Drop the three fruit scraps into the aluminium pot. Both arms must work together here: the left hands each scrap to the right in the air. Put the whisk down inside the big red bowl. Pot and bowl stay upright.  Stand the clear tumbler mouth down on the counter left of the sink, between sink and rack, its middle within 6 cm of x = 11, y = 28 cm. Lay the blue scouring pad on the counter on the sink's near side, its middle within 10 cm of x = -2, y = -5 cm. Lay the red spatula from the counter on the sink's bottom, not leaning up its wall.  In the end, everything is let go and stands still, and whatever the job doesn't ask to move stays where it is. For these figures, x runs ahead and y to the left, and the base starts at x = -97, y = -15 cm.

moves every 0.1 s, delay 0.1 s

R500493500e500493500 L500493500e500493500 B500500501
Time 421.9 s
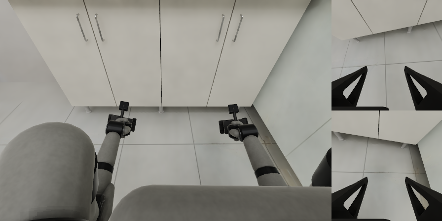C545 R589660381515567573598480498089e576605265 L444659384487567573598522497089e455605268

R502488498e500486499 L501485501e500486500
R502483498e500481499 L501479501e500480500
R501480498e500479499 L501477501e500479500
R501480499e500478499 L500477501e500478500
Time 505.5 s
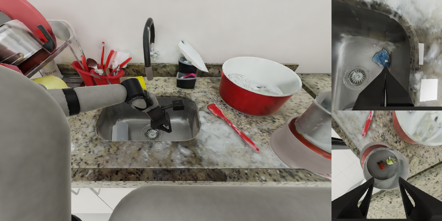C545 R629566323490599507555500584059e613504233 L507632340550585483506477403000e431550288

L524549486482505491500
L524548484482504492500
L525547484481504492500
L522536485487503493500e532535502
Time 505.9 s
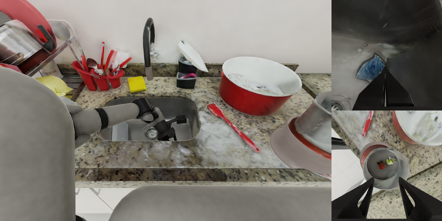C545 R629566323490599507555500584059e613504233 L515653335557571459497452412000e443566293

L520525487494502495500e521525498
L512515493498501497500
L505511499
L500507503
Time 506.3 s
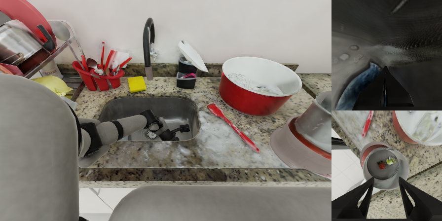C545 R629566323490599507555500584059e613504233 L520663332560564452493444417000e452576294

L497507503
L495506506501501500500
L494506507502501501500
L492504511510503505500
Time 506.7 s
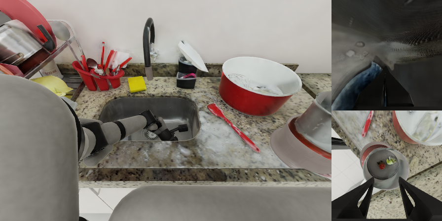C545 R629566323490599507555500584059e613504233 L518665334559564452493445417000e454576294

L488502515518505508500
L485500521524506511500
L478500524526505513500
L482490518521504510500
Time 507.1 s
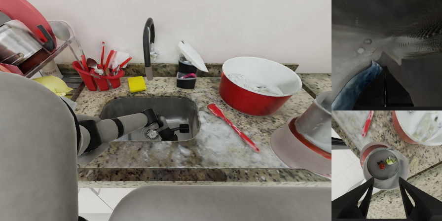C545 R629566323490599507555500584059e613504233 L515666339548580466491465407000e451573295

L487481512514502507500
L488480512512510507500
L489483512513519509500
L490488512514527511500
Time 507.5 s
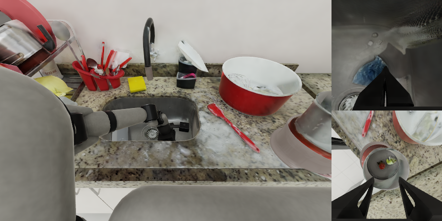C545 R629566323490599507555500584059e613504233 L510661344535591479484484403000e447566295

L492491512515531511500
L496494510512524508500
L498496507507516506500
L498498503503508503500
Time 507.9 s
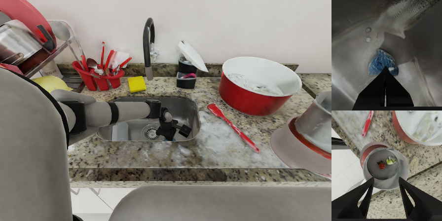C545 R629566323490599507555500584059e613504233 L507658348516598487452496412000e448560298

Le498502499
hold
L501500498
L499501497
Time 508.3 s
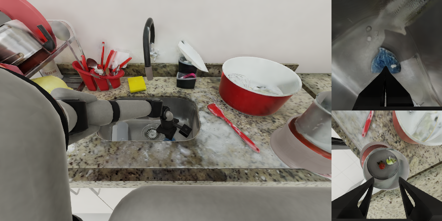C545 R629566323490599507555500584059e613504233 L507657350514598489448497414000e449559298

L499501498
hold
hold
hold
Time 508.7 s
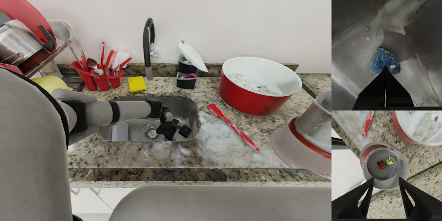C545 R629566323490599507555500584059e613504233 L507658349514598488448497415000e449559298

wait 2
L500499500500500500540
L500499500500500500540
L500499500500500500540
L500499500500500500540
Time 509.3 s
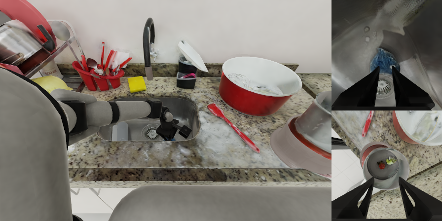C545 R629566323490599507555500584059e613504233 L507658349514598488448497415036e448559298

L500499500500500500540
L500500500500500500533
L500500500500500500516
L500500500500500500506
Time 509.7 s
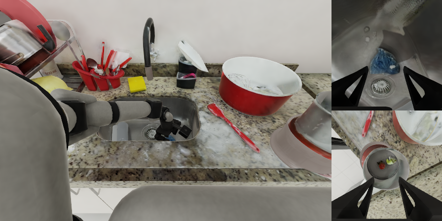C545 R629566323490599507555500584059e613504233 L507658349514598488448497415087e448560298

hold
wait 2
L501509501501503501500
L502519501501506501500
L504523499500505500500
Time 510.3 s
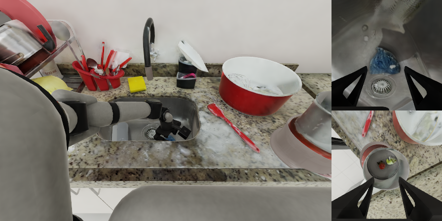C545 R629566323490599507555500584059e613504233 L506660349512599488445497417089e449561298

L508521499500503499500
L508512501
L506506501
L504502501
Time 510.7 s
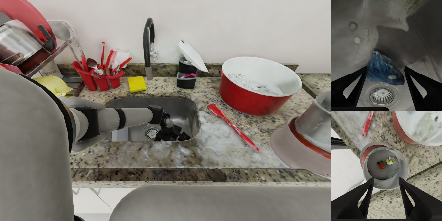C545 R629566323490599507555500584059e613504233 L506667348511599487442496419089e453565298

L503502501
L503502501
L503502500
L502501500
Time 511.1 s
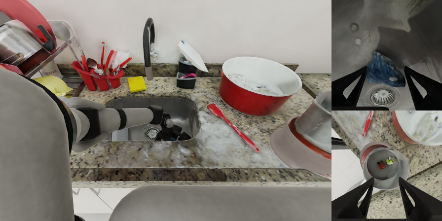C545 R629566323490599507555500584059e613504233 L507667348511599487442496419089e454565298

L501500502
L501499502
hold
L501499501
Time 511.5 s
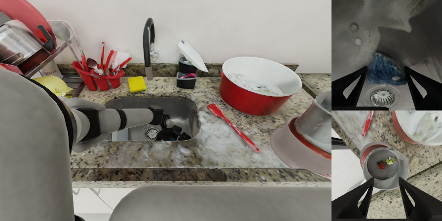C545 R629566323490599507555500584059e613504233 L507668349512599488442497419089e454566298

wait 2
L500499500500500500495
L500499500500500500495
L500500500500500500495
L500500500500500500495
L500499500500500500495
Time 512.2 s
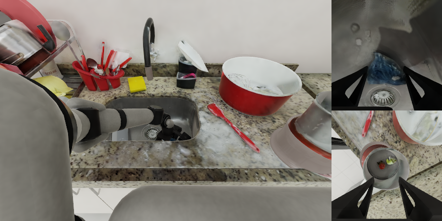C545 R629566323490599507555500584059e613504233 L507668349512599488442497419083e454566298

L500499500500500500495
L500499500500500500495
L500499500500500500495
L500499500500500500507
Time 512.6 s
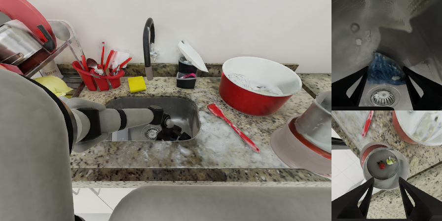C545 R629566323490599507555500584059e613504233 L507668349512599488442497419082e454566298

hold
hold
hold
L498490499499493500500
L497481497499487500500
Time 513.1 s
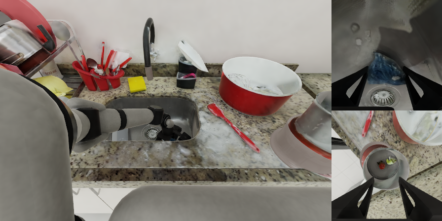C545 R629566323490599507555500584059e613504233 L508667349512598488443497418082e453565298

L493466497500477500500
L488456499501469501500
L487450498500470501500
L489448497500474501500
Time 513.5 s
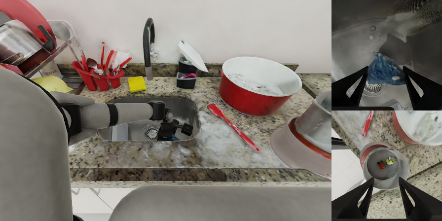C545 R629566323490599507555500584059e613504233 L507654346516598491474496403082e445558296

L493441497501484501500
L496435497501493500500
L499433496501497500500
L497434492
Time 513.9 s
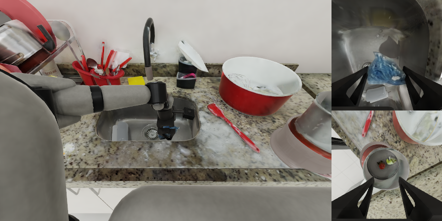C545 R629566323490599507555500584059e613504233 L506630344517598496494496400082e438547294

L499451474
L498465462
L498483446
L496494437
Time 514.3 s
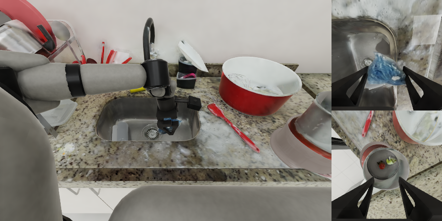C545 R629566323490599507555500584059e613504233 L506611332517598496494497400082e432536290

L497507450
L496519466
L496523486
L499521493
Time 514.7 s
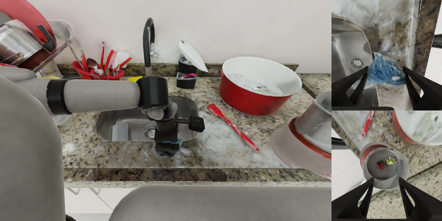C545 R629566323490599507555500584059e613504233 L506615314517598495495496400082e428538285

L500511501
L500504501e502497501
L502500501e502494501
hold
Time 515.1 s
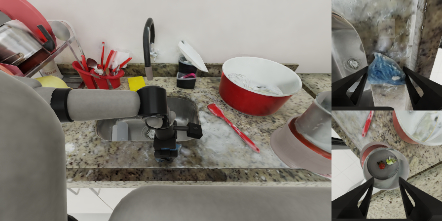C545 R629566323490599507555500584059e613504233 L505620313516599495496496400082e427541285

L502498502
hold
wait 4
R500499500500500500491 L500499500500500500514
R500500500500500500491 L500499500500500500509
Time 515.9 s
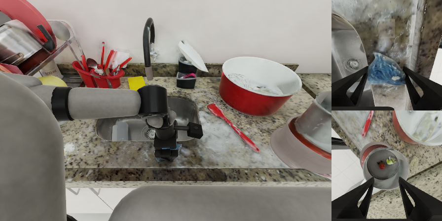C545 R629566323490599507555500584057e613504233 L505620314516599495496496400083e428540285

R500500500500500500495 L500499500500500500506
hold
hold
hold
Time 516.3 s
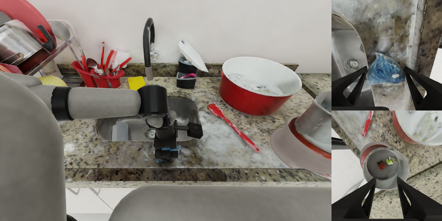C545 R629566323490599507555500584049e613504233 L505620314516599495496496400089e428540285

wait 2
L503495500
L506491500
R484502504501501501500 L506478500
R468504508502503502500 L504468500
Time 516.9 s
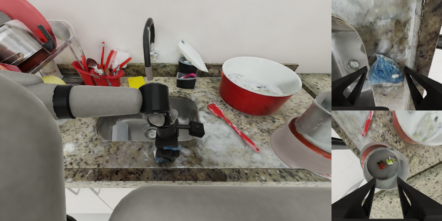C545 R629566324491599507556499583049e613504233 L506617314517598495496496400089e428538285

R454506513502502504500 L494470506500504500500e498462492
R451507513502502504500 L481478512500508501500e495454483
R452507513502503503500 L460490528501513502500
R451506513502503503500 L448499539503517502500
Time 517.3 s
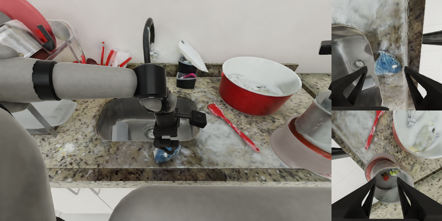C545 R613568328487599511561499580049e613505236 L505607317518598494485497401089e428527282

R451507513502503503500 L440506540502518503500
R451507512502503503500 L442508537501519503500
R451507512502503503500 L447510534500519504500
R452506512502503503500 L450513532500519504500
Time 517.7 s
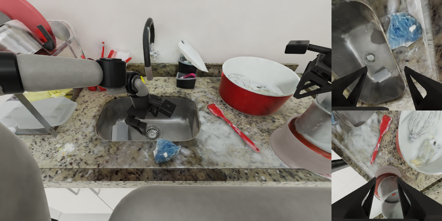C545 R595571333485598515566499575049e614507244 L484609335514599494457501410089e424522275

R455508512502503503500 L458521525498520507500
R458511511502503503500 L464527521498521510500
R464518508501504503500 L479534515497523511500
R470521507500504502500 L484538513497522513500
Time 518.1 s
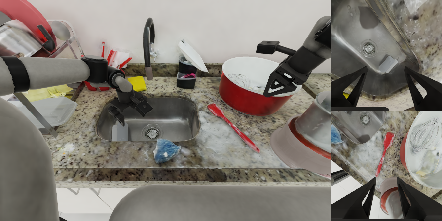C545 R578575339482596520570498571049e613509254 L467616347502600493432496426089e425528279

R479525506500505502500 L486541511498522515500
R484529505500506502500 L488541510498523515500
R489535503500506502500 L488541510498523515500
R491538503500506502500 L487541511498522516500
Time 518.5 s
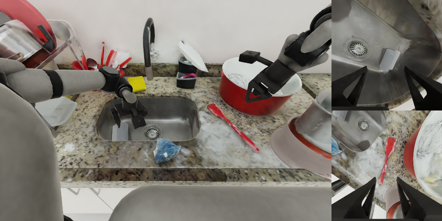C545 R570584342482596523576498565049e613515262 L460632353479598494415479452089e432538289

R493539502500506502500e503523513 L489539511498521515500
R494539502500506501500e503524512 L493537511498521512500
R494538501500506502500 L497527508499515508500e516523509
R492535502500505502500 L499518504500509505500e509517504
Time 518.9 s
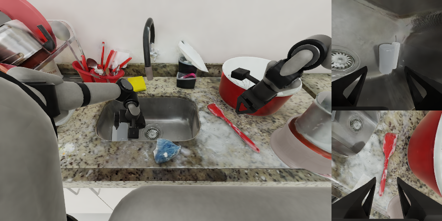C545 R569600343483595526581498558049e614523267 L454647358458591502411460479089e441547296

R496526501500504501500 L499509501500504503500
R495519498499503501500 L500504500
R497508499
R498502500
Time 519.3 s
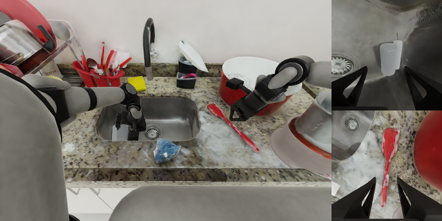C545 R568609344484595527584499554049e614528269 L454650359456590505411457483089e442551297

hold
hold
hold
hold
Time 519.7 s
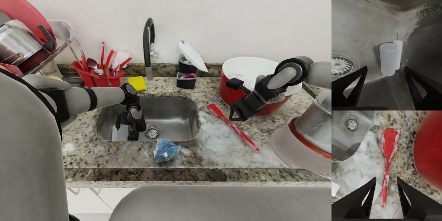C545 R567609344484595527584499554049e613528270 L454650358455589504411457484089e443551297

hold
hold
hold
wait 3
R502506497500500501490 L494505499499499500477
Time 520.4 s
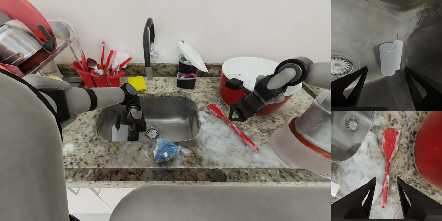C545 R567609344484595527584499554049e614528270 L454650358455589505411457484089e443551297

R504511494500500501490 L488511499499499500477
R504520494499500500495 L484520497500499500488
R501524497 L485525496500499500500
R497521501 L490523496
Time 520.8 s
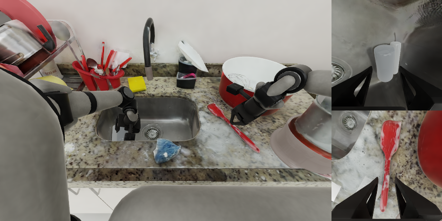C545 R568615342483595527585500553039e614530269 L448656358454589504412455483065e443554297

R497517503 L494518497
R498508504 L499511499
R499504503e497497504 L500506500
R500500502e497495502 L501502501
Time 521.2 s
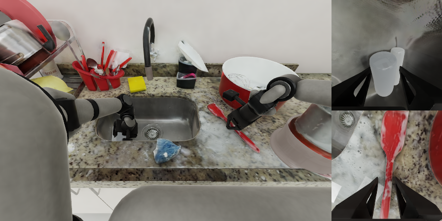C545 R567621343483595526585501553039e613534271 L445662357454589503412455482065e445558297

R501498503
R501498502
R501498502
R501498502
R500498502
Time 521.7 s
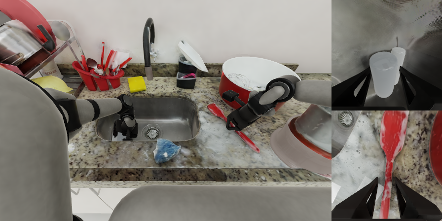C545 R567621343483595526585501553039e613533272 L445663357454589503412456482065e445558297

R500498502
R501499501
R500499501
R500499501500500500493 L500500500500500500493
R500499500500500500493 L500500500500500500493
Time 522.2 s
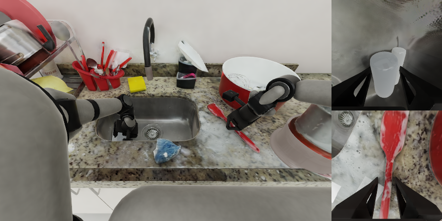C545 R567621343483595526585501553038e613533272 L445663357455589503412456482064e445558297

R500499500500500500486 L501500500500500500486
R499499499500500500486 L500499500500500500486
R499499499500500500486 L499499500500500500486
R499499499500500500488 L499499500500500500493
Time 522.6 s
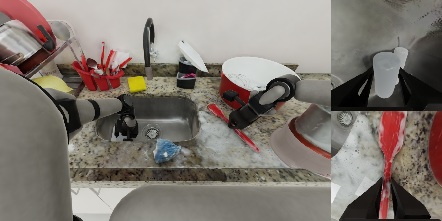C545 R568621343483595526585500553019e613533272 L445663357455589503412456482055e445558297

R499499500500500500489 L499499500500500500493
R499499500500500500490 L500499500500500500493
R499500499500500500493
R500500499500500500493
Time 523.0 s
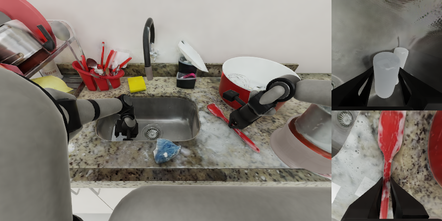C545 R568621343483595526585500553017e613533272 L445663357455589503412456482055e445558297

hold
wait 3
R499495500 L500496500
R498491500 L501492500
R496484498 L503483500
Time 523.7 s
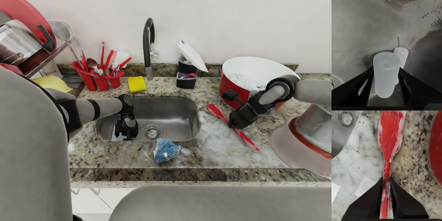C545 R567621343483595526585501553017e613533272 L446663357456590503412457482055e445558297

R496476499 L502475501
R490476500500496500490 L504465502501497500490
R486480502500492500490 L505459501501495499490
R477489503500486500490 L503459499501486494490
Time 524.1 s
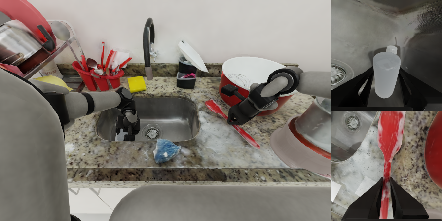C545 R564614342482595525583501556017e612530272 L450653356458591501411459482055e441552295

R470494504500481500490e490497514 L500463496502478489490
R464498503500479500490e488500517 L496467493502473486490
R466499504500480499490 L496468492501472486490
R466501502499482499490 L496467493501471485490
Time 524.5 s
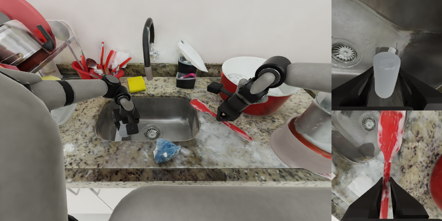C545 R551611344475595521566500575017e609530277 L453640354477597492414476454055e433543290

R465502501499483500490 L498467493501471485490
R464501500499484500490 L496469493501471485490
R463501500499486499490 L496470492502471485490
R462500500499487499490 L495472493502471485490
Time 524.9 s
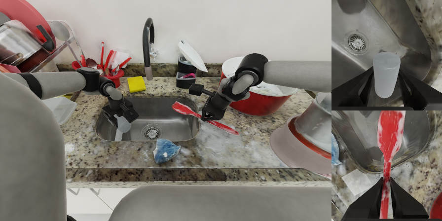C545 R536612344471595514546501589017e603532284 L454627350504599488437493423055e424535281

R461500499498487500490 L492473493502471486490
R462500498498487500490 L489477492502470487490
R462500499499488499490 L488478492501470487490
R461501499499488499490e475509518 L486479492501470488490
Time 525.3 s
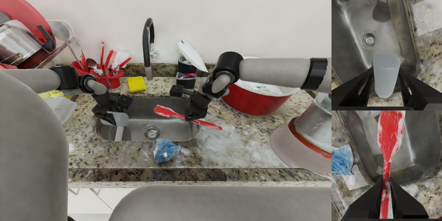C545 R520612344468595507529502596017e594534292 L453617347529596497474505404055e418528270

R461501498498488499490e474508517 L485480492501470488490
R464505499498490500490 L485480492501469488490
R466508500499491500490 L485480493502469488490
R470515501499493500490 L485481492503471488490
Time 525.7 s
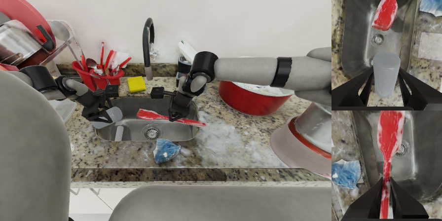C545 R505613344468595502514503599017e584537299 L449609345545588515518508402055e415521259

R471520501499494500490 L484482492503471487490
R476527502499496500490 L481484492505472487490
R478530501499497500490 L481485492508473487490
R484535501 L481487492511475486490
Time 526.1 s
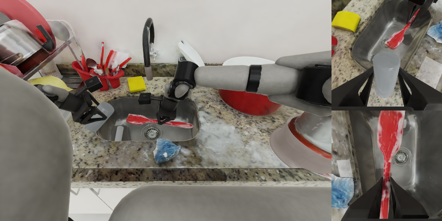C545 R494622346468595500507502600017e574543303 L443602342550576541557506418055e415515248

R487537501 L481489492513476486490
R493542501 L478492491515476487490
R495545501 L478493491516477487490
R498545501 L477495492518478487490
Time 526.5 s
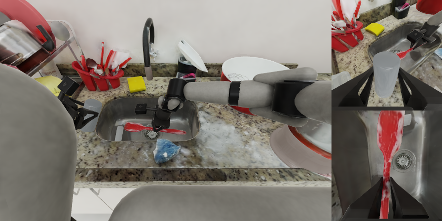C545 R490637348468595499506503600017e567552304 L435597340544554571582507443055e415513241

R498543500 L477496492520479487490
R498538499 L476498491519479487490
R498535498 L475500492519479487490
R499531498 L484508495514484490490
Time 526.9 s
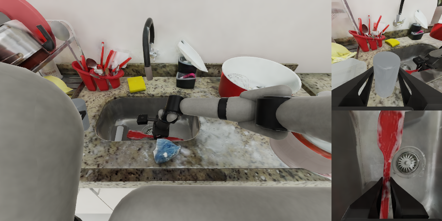C545 R489653349468595500506502600017e562561303 L425593337526521594596502473055e414517242

R499529497 L489517496509489493490
R499522497 L494521498504495496490
R499515496 L497523499
R499510498 L499516500
